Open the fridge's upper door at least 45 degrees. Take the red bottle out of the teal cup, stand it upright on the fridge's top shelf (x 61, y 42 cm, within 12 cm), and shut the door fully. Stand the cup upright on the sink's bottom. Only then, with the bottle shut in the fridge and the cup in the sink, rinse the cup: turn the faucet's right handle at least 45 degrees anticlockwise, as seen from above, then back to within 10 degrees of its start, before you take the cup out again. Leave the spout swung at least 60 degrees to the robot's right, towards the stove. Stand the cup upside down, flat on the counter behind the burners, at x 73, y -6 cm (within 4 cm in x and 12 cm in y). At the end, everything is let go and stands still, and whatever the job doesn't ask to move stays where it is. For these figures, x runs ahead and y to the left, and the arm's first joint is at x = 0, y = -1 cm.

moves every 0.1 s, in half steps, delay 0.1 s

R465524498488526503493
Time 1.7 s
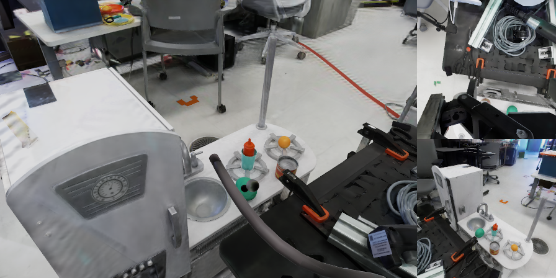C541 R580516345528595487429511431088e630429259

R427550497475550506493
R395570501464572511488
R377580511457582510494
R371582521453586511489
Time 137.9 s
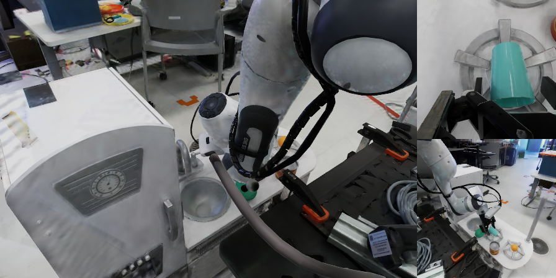C541 R530661407530590532572500431073e545512325

R502464516448500550495
R499464515451500551495
R496472509452498549495
R496482501452498547500
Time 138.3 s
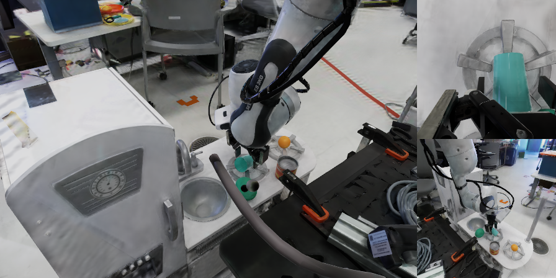C541 R531657409507599508571501430068e563502345

R498492499453498544500
R495500503455498544500
R495506512457500543500
R494518518457502545500
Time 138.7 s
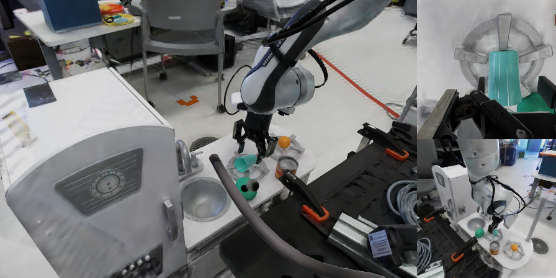C541 R532653408487598485572499431067e584501358

R495526520457502545500
R495532524458504547500
R496534526460504547495
R497534530460506549495
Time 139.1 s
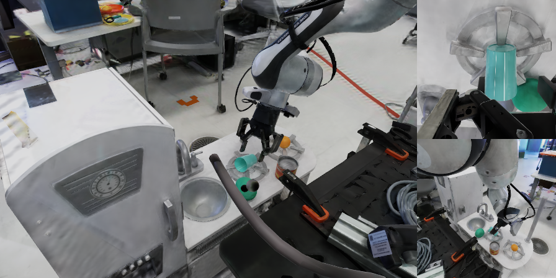C541 R533653408470589464573497432066e597510362

R494532528472506538500
R494532528484506527500
R493528522494506516500
R491520514497504511500
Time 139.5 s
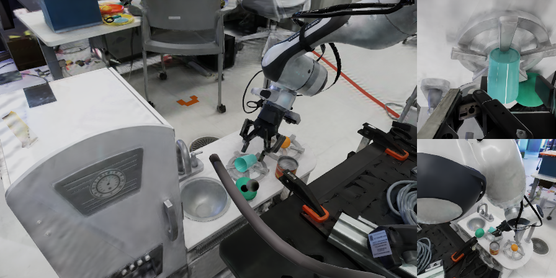C541 R533655410458578453573498432062e602524361

R493514512498504509500
R498512511498502509500
R504510516499504506500
R508506525503504503500
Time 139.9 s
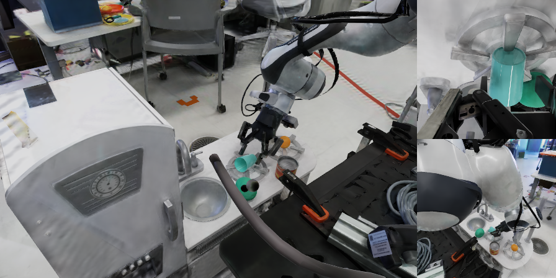C541 R531656408456575451573498432062e601528359

R509500529505504503500
R506492525
R504490516
R501492506
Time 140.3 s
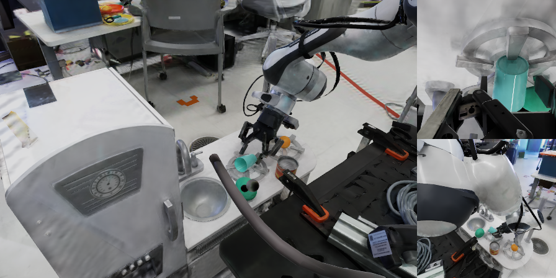C541 R532657411454575453572501430062e601530359

R501496498
R501498496
R501498494
R501498494
R501498496
R501498496
R501498496
R501498498
R501496498
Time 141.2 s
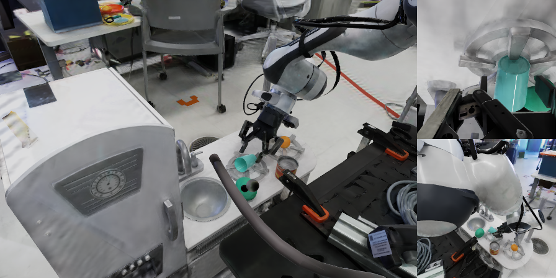C541 R532657412454575453572501430062e601530359

R502496500
R502496501
R502496501
hold
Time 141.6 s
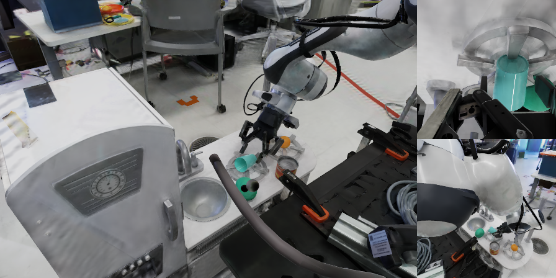C541 R532657411453575453572501430062e601530359

hold
hold
R500504502
R500504502
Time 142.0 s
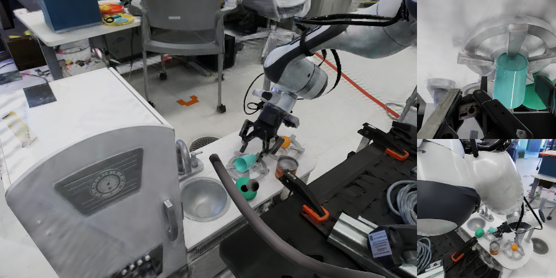C541 R532656411454575453572501430062e601529359

R500504502
R500504502
R498510499
R495516495
R492524492
R489530490
R490528494
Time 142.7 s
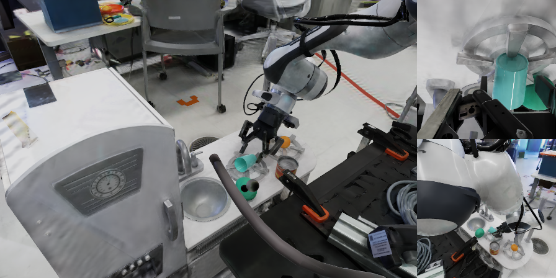C541 R532657411454575453572501430062e601529359

R491524498
R494520501e474520488
R495516505e473516490
R498514507501500498460
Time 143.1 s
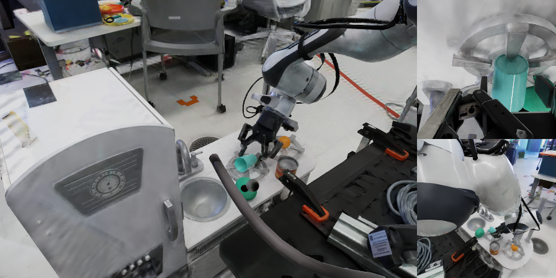C541 R531659409453575453572501430062e600530358

R496508509501500498460
R494502510502500500460
R497502505500500500460
R502504501498502500460
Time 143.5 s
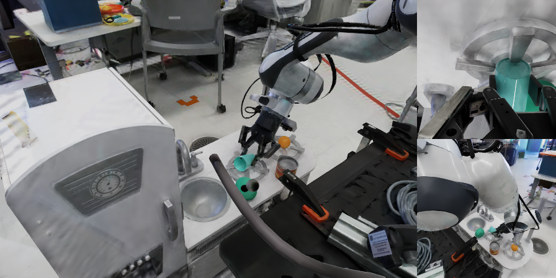C541 R530660410454576454572501431042e598531358

R504504499498502500460
R504504499498500500460
R504504499
R504504499
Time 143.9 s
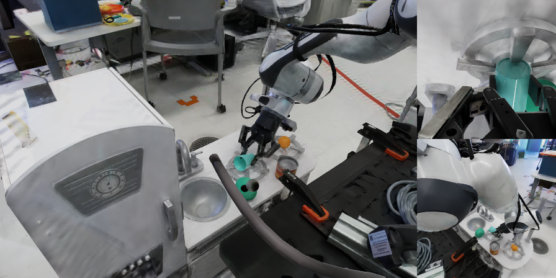C541 R530660410454575453572501430042e597532357

R502504500
R502504500
R502504500
R502504500
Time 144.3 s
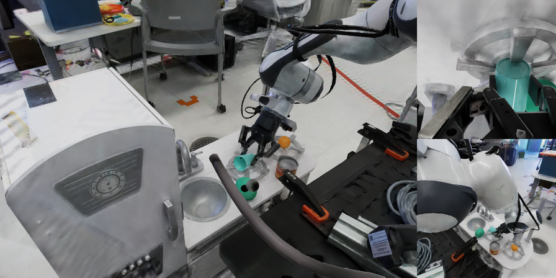C541 R530660410454575453572500430042e597532357

R502504500
R502504500
R502504500
R502504500
R502504500
R502504500
R502488500
R502474500
R504438499
R504404499
R503406497
R504420491
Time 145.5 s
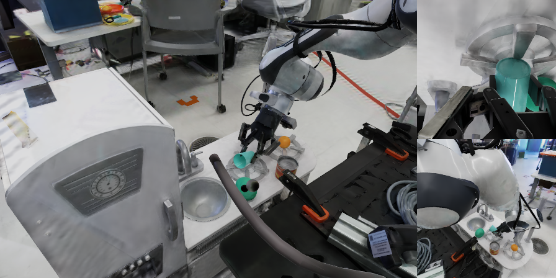C541 R530656412454576454572501431042e598529358

R506444482
R505464476
R502474475
R501476479
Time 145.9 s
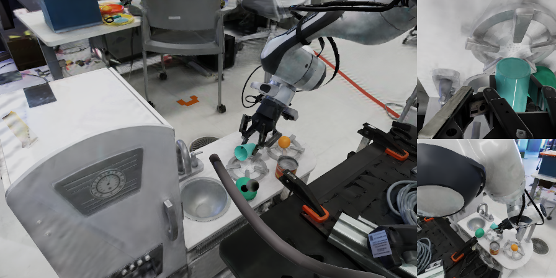C541 R531651413454576454572502431042e599522360

R501476477
R497480470494500499490
R493492463494500499490
R492504459494498499490
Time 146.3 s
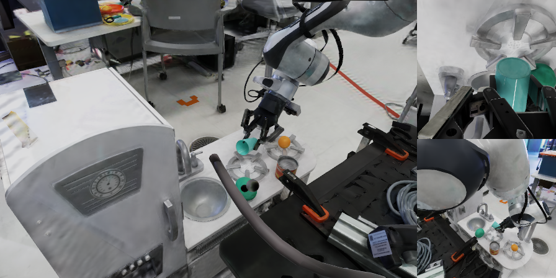C541 R532647415454577456571503430042e601518361

R492512465494498499490
R494514477
R497510495
R498506507
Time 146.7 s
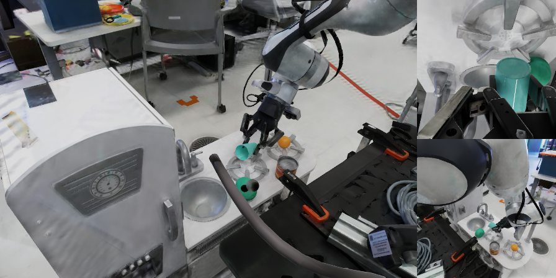C541 R531647409454575453572500431042e601516362

R498504511
R498504511
R498504509
R498504509
R499504504
